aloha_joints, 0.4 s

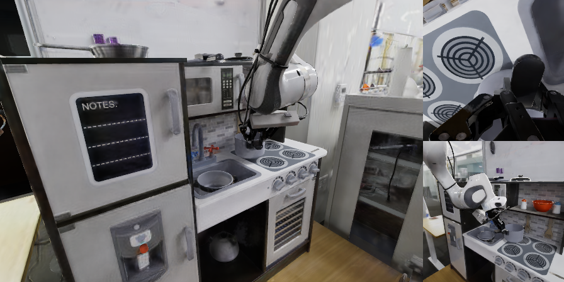R joints -3 31 -11 -118 -7 170 23, 661 -168 88, 34 -20 -92, 47 88 -1, 30. Camera 165 344 331, 80 -52 -31, -56 -83 -4
[-0.045, 0.542, -0.198, -2.067, -0.122, 2.967, 0.400, 0.34]

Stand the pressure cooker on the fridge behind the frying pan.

[-0.052, 0.038, -0.234, -2.536, -0.194, 2.963, 0.286, 0.00]
